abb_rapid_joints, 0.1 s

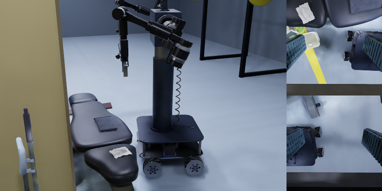R joints 20 -7 -112 96 109 18, 350 -502 405, 1 1 -100, -3 -100 -1, 84. L joints -23 -5 -112 82 -113 158, 347 493 405, -1 -1 -100, 6 -100 1, 84. Torso joints 81. Base. Camera 378 2177 888, -8 -94 -34, -100 8 0
T_ROB_R: MoveAbsJ [20.4,-6.9,-112.3,95.8,109.2,18.2], vmax, fine, tool0;
T_ROB_R: g_MoveTo 84.4;
T_ROB_L: MoveAbsJ [-22.9,-5.3,-112.0,82.3,-112.5,158.3], vmax, fine, tool0;
T_ROB_L: g_MoveTo 84.4;
Set_torso [81.0];
Set_base [0.0,0.0,0.0];

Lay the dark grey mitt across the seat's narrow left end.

Set_base [9.4,-3.3,-0.3];
